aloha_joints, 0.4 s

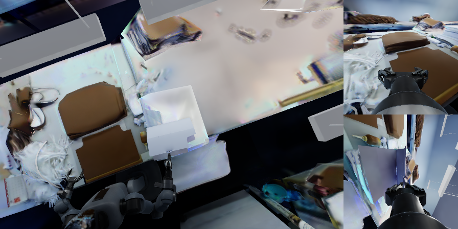R joints -93 78 122 142 -15 20 -71, 241 -526 356, 88 -30 -36, 37 -2 93, 9. L joints 109 -80 -73 -135 -15 35 45, 301 315 111, 77 -26 -58, -30 -95 4, 103. Camera 403 -595 1596, 9 -2 -100, -27 -96 0
[1.899, -1.389, -1.265, -2.364, -0.256, 0.603, 0.793, 1.00, -1.630, 1.353, 2.136, 2.478, -0.257, 0.353, -1.243, 0.08]

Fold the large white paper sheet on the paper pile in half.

[1.899, -1.389, -1.265, -2.364, -0.256, 0.603, 0.793, 1.00, -1.752, 1.555, 2.071, 2.456, -0.369, 0.561, -1.185, 0.00]
